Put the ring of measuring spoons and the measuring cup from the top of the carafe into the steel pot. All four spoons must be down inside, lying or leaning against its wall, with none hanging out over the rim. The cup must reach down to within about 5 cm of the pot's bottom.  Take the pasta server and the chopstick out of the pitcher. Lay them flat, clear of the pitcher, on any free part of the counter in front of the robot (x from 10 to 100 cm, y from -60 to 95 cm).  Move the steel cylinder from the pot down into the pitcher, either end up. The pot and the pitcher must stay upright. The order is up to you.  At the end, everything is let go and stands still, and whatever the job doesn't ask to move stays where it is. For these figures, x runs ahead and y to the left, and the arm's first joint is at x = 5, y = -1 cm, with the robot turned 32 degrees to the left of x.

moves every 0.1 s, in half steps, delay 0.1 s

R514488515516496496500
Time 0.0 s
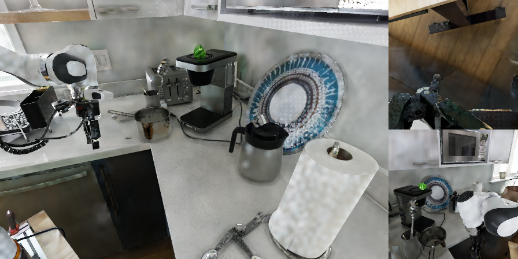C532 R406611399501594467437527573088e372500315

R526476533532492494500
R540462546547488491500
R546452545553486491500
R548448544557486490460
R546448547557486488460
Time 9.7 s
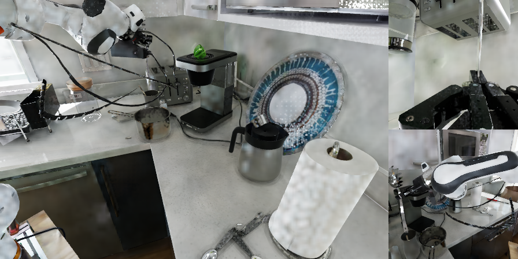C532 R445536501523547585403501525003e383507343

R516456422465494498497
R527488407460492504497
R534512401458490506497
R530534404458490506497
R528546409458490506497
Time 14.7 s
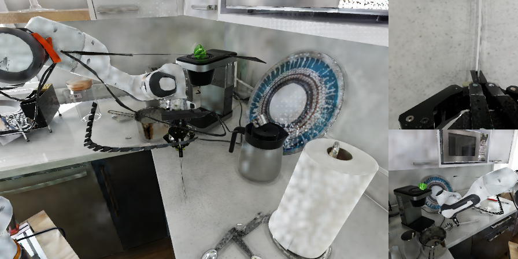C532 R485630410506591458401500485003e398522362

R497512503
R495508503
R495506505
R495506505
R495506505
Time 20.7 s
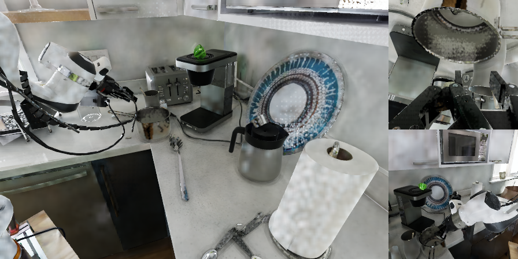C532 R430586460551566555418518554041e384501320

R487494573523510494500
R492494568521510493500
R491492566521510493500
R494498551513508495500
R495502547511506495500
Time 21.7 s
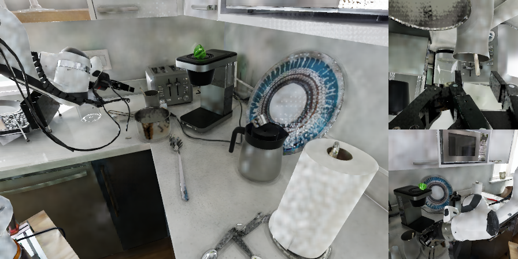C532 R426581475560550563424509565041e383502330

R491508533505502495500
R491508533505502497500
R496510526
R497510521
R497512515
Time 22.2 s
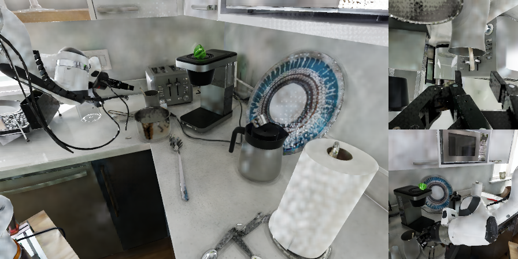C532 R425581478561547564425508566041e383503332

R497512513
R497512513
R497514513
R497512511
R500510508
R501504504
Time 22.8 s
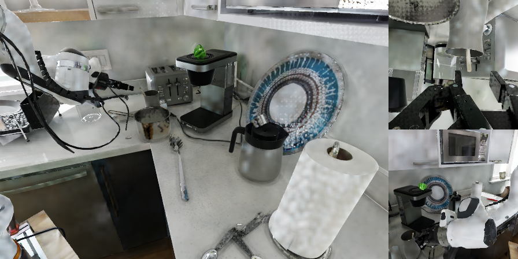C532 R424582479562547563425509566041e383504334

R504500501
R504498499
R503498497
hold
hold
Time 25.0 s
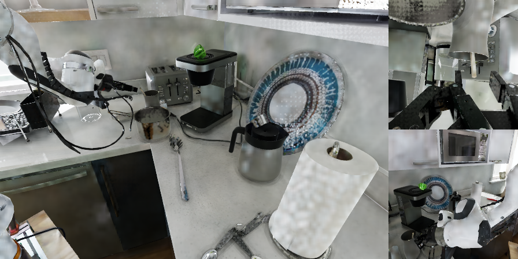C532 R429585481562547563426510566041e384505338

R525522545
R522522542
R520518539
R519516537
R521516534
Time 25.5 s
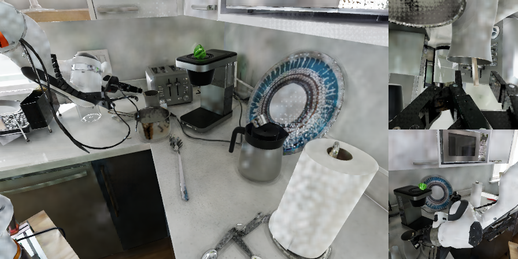C532 R432588485562547563426510566041e385507343

R518514531
R518514531
R516516531
R515514527
R512512524
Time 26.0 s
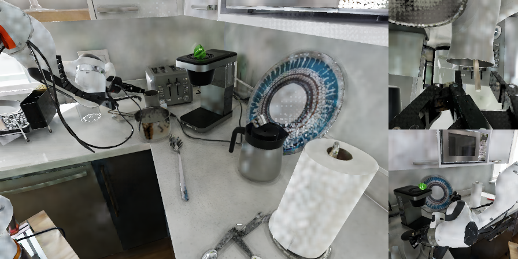C532 R434589488562547563426510566040e386508346

R509510520
R507508519
R507506519
R506506515501500504460
R503506512501500504460
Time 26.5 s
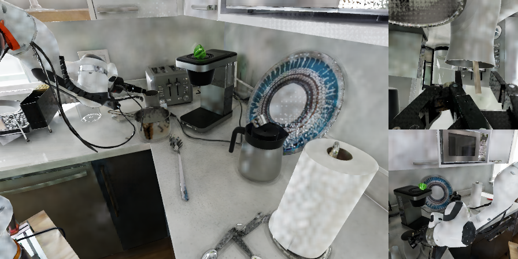C532 R435590490562547563426509566038e386509347

R499504506500500502462
R497502503500500502472
R496500499500500500481
R496498499500500500490
R497498497500500500493
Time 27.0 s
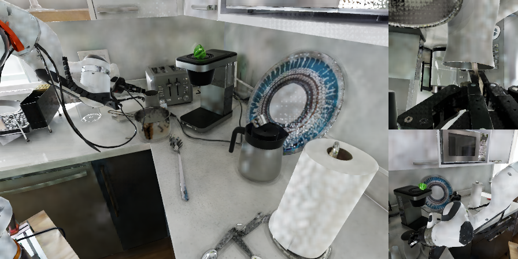C532 R435590491561547564425508566007e387510348

R499498496500500500493
R501498496500500500493
R501498496
R501498496
R499498496
R499498496
R499498496
R499498496
R499500496
R499500496
R499500496
R499500496
R499498496
R499500496
R499500496
R499500496
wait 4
R495468497
R490434494
R485390487
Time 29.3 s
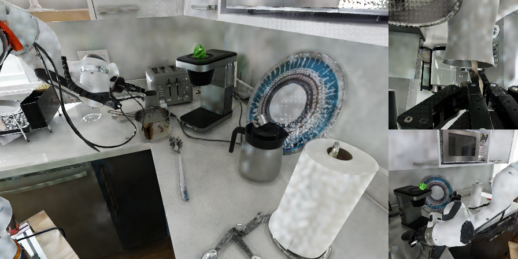C532 R435587491561547564425507566007e386509346

R479360482
R478346477
R479344474
R480350470494504499493
R482356469492506502493
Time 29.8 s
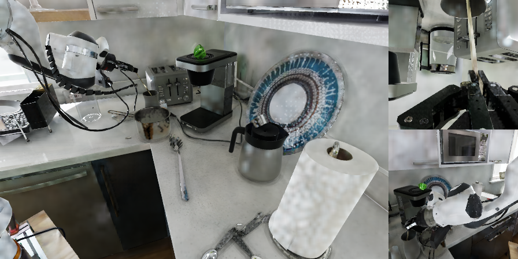C532 R430558488560546566424505565007e384504335

R480380470491512514493
R479400472492518527493
R477446475490522537493
R476484477492524545493
R475524481491526547493
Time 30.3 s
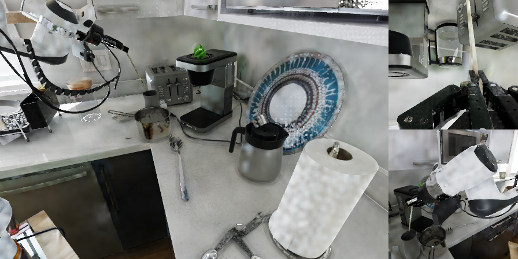C532 R426539481557556560431494572007e381501326

R473548482491526549493
R471560482490526552493
R469562481492526553493
R467560481492526553493
R465560482492526553493
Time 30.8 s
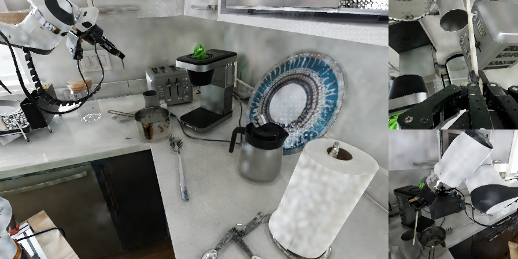C532 R422548476546574550448476582007e381501325

R466560479493528555493
R468562479495528555493
R470562478495528555493
R470564476495528555493
R469566474493528555493
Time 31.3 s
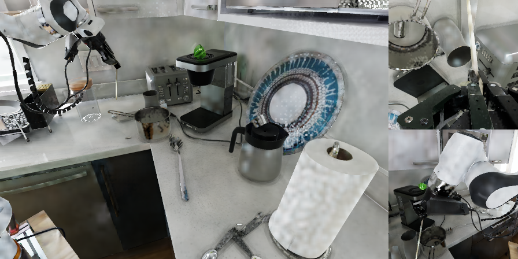C532 R417557472527586543473464589007e381501325

R467566473493526555493
R464566472493526557493
R464566472495526557493
R464566470495526557493
R461566468495526557493
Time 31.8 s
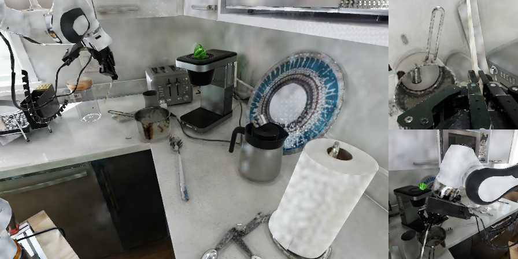C532 R412569467505592539501461592007e382501325

R461564468495526557493
R461562468495526557493
R461558468497526556493
R460556469497526556493
R460556469499526556493
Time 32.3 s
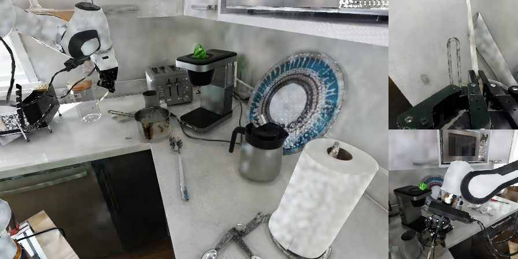C532 R407581461481590538530468590007e383501324

R460554471499524554493
R462554472500524553493
R465552473500524553493
R468562477501520549493
R471572480502518545493
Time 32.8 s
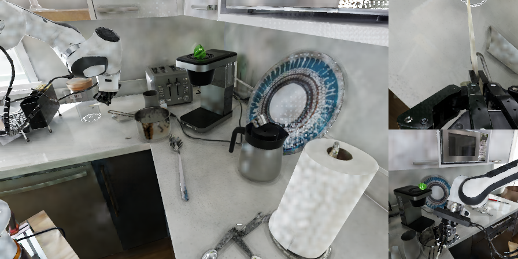C532 R402593455460581542553483583007e384501324

R474578486503516538493
R478586495504514532493
R484592504502512526493
R490596509504510524493
R493596512503508520493
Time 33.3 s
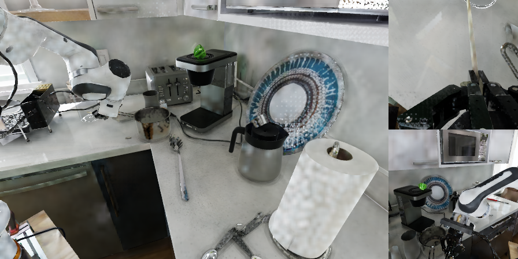C532 R397609450449573546562495578007e386502328

R497590515504508518493
R500580516503508514493
R500566518505506511493
R501544520504504509493
R501534522505504505493
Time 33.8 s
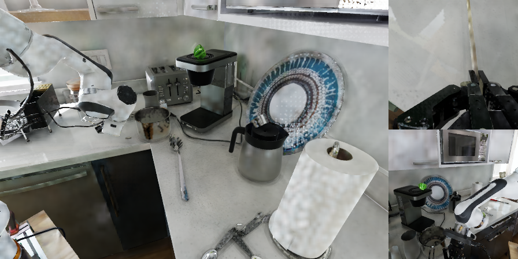C532 R396624449445569547566501576007e388505336

R502528524505502505493
R502526524505502503493
R502524524505502503493
R504524524505502503493
R502522526507502502493
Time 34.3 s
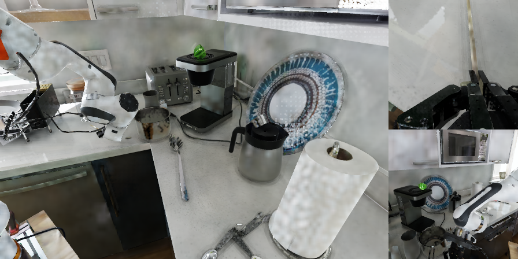C532 R396628448444568547566501575007e389506339

R504522526507502502493
R504522526505502503493
R504516526
R503510528
R503504530507502502493
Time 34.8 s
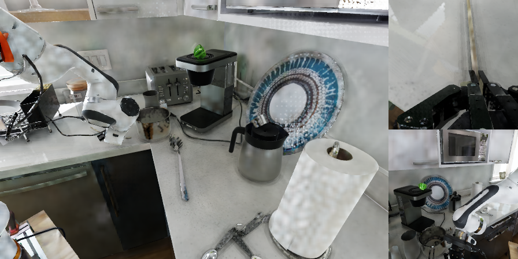C532 R396632448444568547566502575007e389507342

R503502530507502502493
R502504526
R503504520
R501502512
R499500506
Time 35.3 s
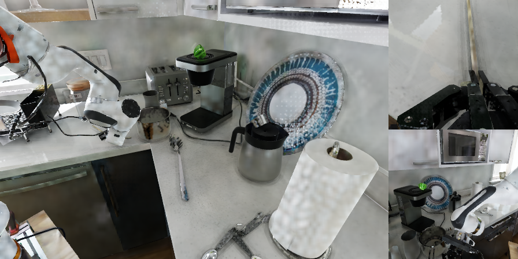C532 R397632451444567550567500574007e390508344

hold
R497496497
R497496495
R497496495
R497496495
R497496495
R497496495
R497496495
R497496495
R499496496
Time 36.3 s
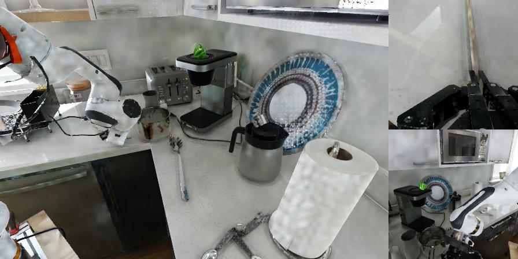C532 R397632452444566550567500575007e390508345

R499496496
R499496496
R499498496
R499498496
R499498496
R499498496
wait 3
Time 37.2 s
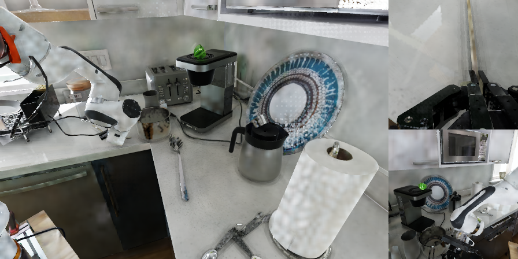C532 R396632451444566550567500575007e390508344

hold
hold
R500502500500500498519
R500502502500500498519
R500502502500500498519
R500502502500500498510
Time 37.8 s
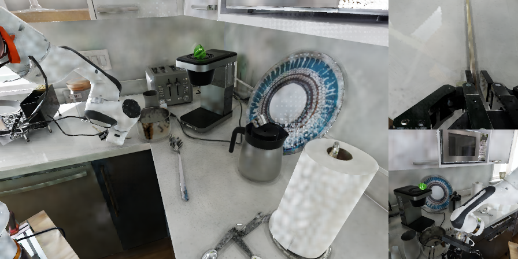C532 R396632451444566550567500575025e390508344

hold
hold
hold
hold
hold
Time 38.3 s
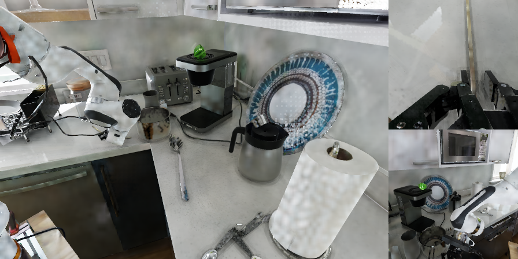C532 R396632451444566550566500575027e390508344

hold
hold
hold
R505466497
R510432491
R520392489498496499500
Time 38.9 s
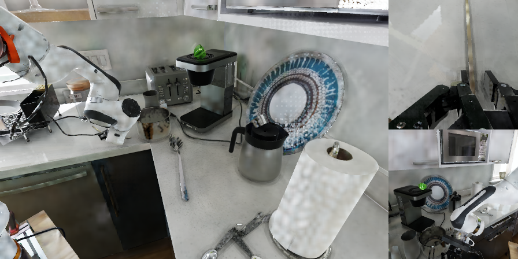C532 R397630452445567550566499575027e389507341

R528362487495494497500
R541360490492486494500
R549370497490480492500
R563404503485472487520
R575436511479466482520
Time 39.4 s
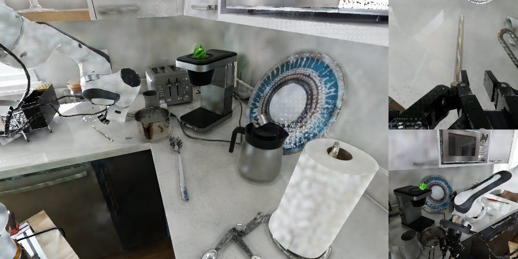C532 R404606451447573543558495581028e388504332

R582464517474462479518
R588482524472460478508
R593498529472458476500
R596506532472458476500
R598516532471458474500
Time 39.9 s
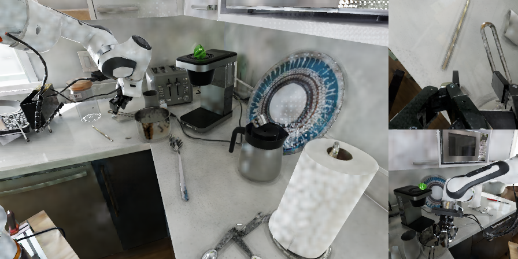C532 R418597453453586521535496594046e392507339

R598520532471456474500
R598530532471456474500
R600536531471454474500
R591550529474458475500
R580556524477464481500
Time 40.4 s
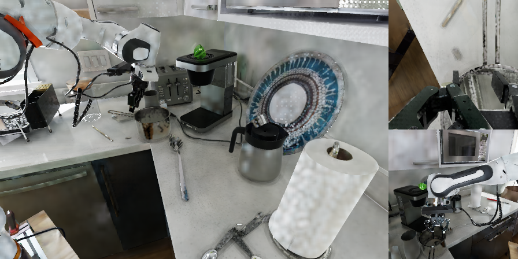C532 R433600457468595499510504599046e397515353

R566558519480472484500
R546544512484480492500
R537538508486484493500
R532532503488488495500
R529532499489488497500
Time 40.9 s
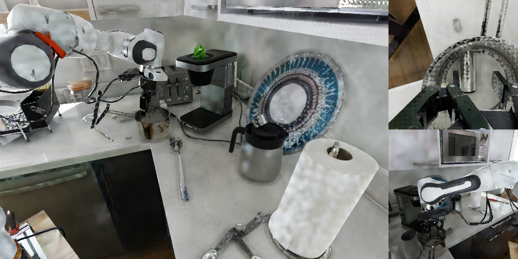C532 R441607460476597490499510600046e400523363

R524530496489490497500
R521530495489490497500
R519530495489492497500
R519530495489492497500
R518530496489492497500
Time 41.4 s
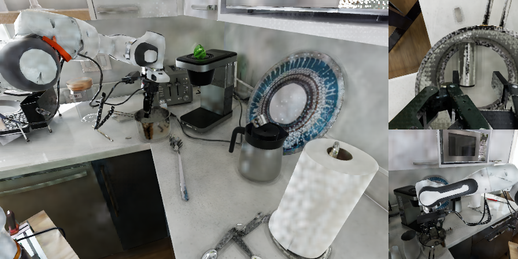C532 R443610461479597488495511599046e401526365

R516526496489492498500
R511522495492494500500
R509518496492496500500
R509514494492496500500
R509512494492496500500
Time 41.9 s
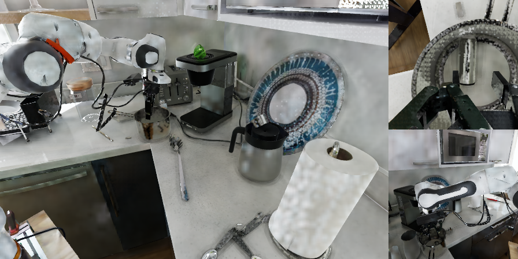C532 R444612461480597487494512599046e402527366

R509514494492496500500
R507514494492498500500
R505510497
R502506500
hold
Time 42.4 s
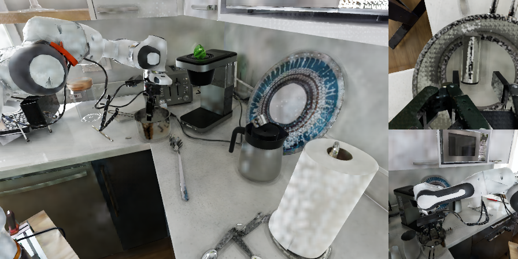C532 R445614460480597483493516598046e402529368

R498496500
R498494499
R498496499
hold
hold
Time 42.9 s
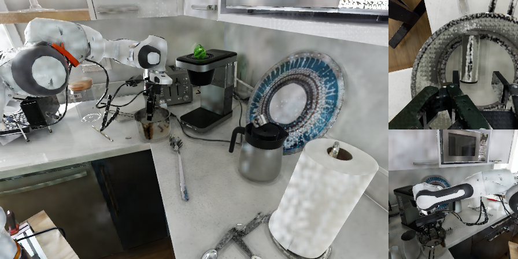C532 R445613461481597482492516598046e402530369

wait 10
R497524495
R494546491
R495544495
R496550499504502499500
R499548502506502499500
R499546504506504499500
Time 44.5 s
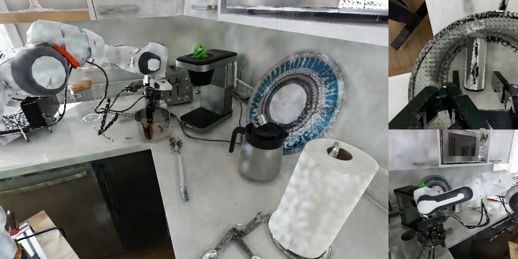C532 R445621458480596481493518598046e402530369

R499534504506502499500
R498530507506502499500
R496526509506502501500
R496524509506502501500
R497522511506502501500
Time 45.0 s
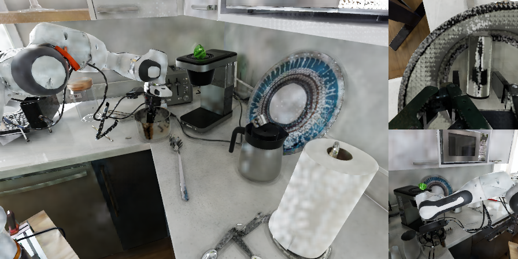C532 R444627457480596480494519598046e402530369

R497520513506502501500
R497520513506502501500
R495522514506502501500
R495520515506502501500
R495516515506502501500
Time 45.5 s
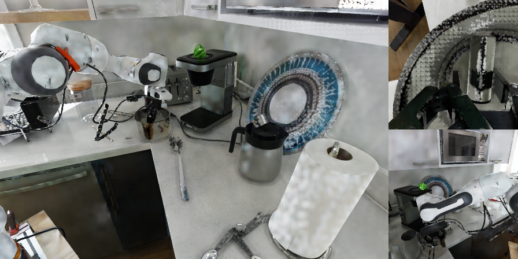C532 R444629456480596480494519598046e402530369

R498510517506502501500
R498508519506502501500
R498506519506502501500
R498506519506502501460
R497506515506502501460
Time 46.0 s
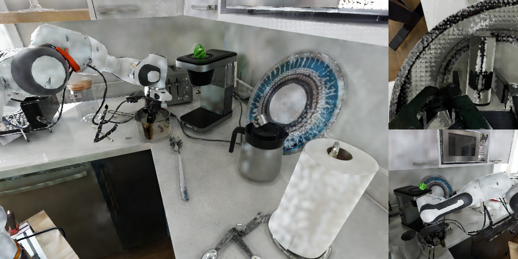C532 R444630457481596481494518598044e402530369

R497506511504502501460
R498504507502502501466
R499504502502502501469
R499504502500502502469
R499504502500502502469
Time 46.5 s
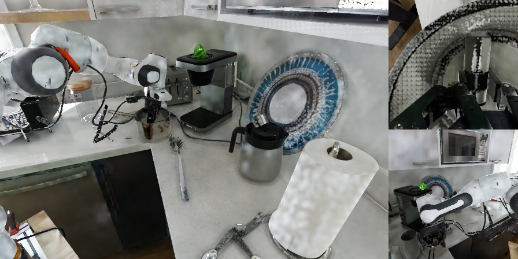C532 R444630458481597483494516599032e402530369

R500504500
R500504500
R500504500
R500504500
R500504500
R500504500
R500504500
R500504500
R500504500
R500504500
R500504500
hold
R503470505
R508436508
R516390515
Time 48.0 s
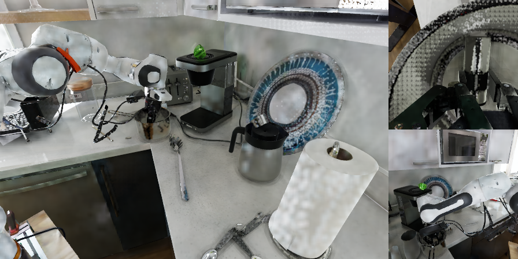C532 R444630459480597484495515599031e402530369

R520350516
R518328514
R515322511498500500490
R484364494498504500490
R454406478500506498490
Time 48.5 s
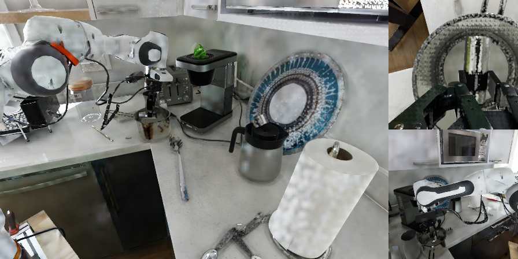C532 R446604462480597487496513599031e402528366

R430442467500508498490
R413466453500508498490
R405478447501510498490
R405484440503510497490
R405492437503510497490
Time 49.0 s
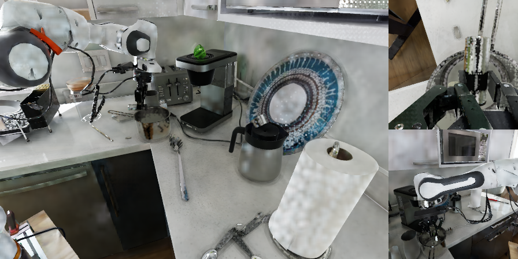C532 R432599460478597490502511599031e397520359

R406500434503510497490
R413506437505510497490
R416518440505510497490
R420526441505510497490
R423530444506508499490
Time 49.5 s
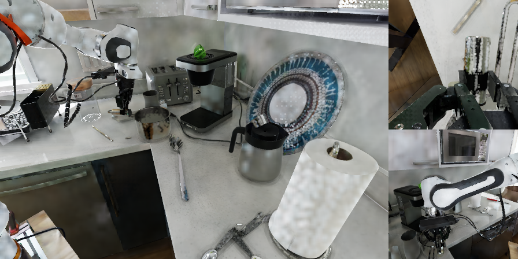C532 R416603453479597493508509599031e390510348

R423532446506508499490
R424532448508510498490
R427530452508510498490
R425530452508510498490
R425530454508510498490
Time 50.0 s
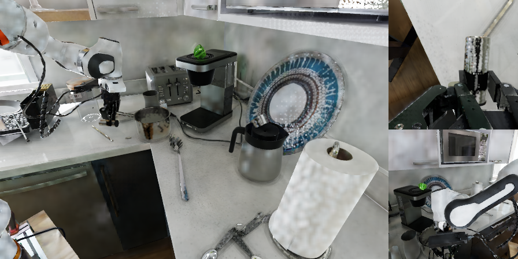C532 R401613446479598497513506599031e386506340

R428528458508510500490
R431530459508508500490
R440530463508508500490
R449526469506506499490
R459518475506506499490
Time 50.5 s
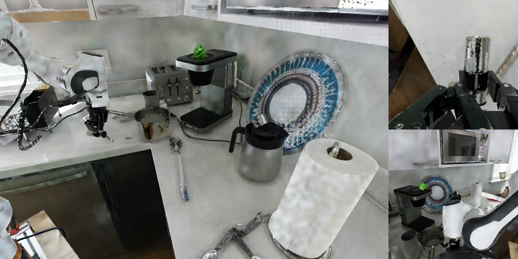C532 R388623440479598502518502598031e383504335

R473504484504504499490
R486502491
R495502497
R500502500
R499504502
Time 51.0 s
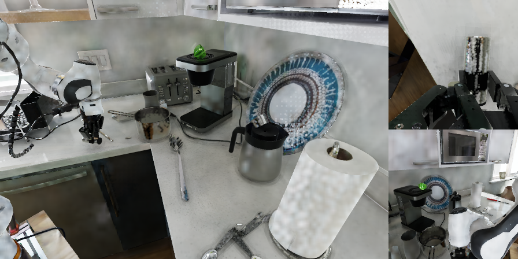C532 R385628437480598503520502598031e382504334

R499504504
R498506507
R498508509
R498510511
R499504513
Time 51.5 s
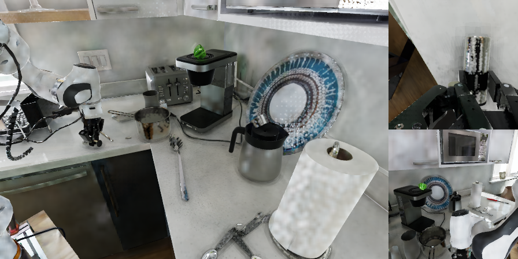C532 R385631436480598503521501598031e382504334

R501500512
R501494512
R501494512
R501494512
R501494512
R501494512
R501494512
R502496510
